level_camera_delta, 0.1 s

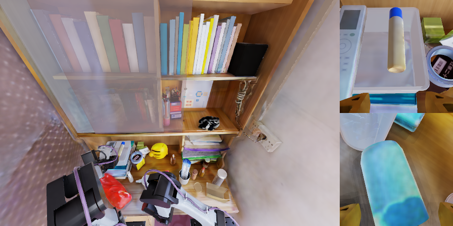R -66 872 289, -21 68 71, 80 -30 53, 61. L -355 643 411, -2 59 81, 100 -3 5, 41. Camera 896, 1 57 82, 100 -2 0

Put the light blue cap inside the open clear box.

R495503503500501502501 L500500500500500500501
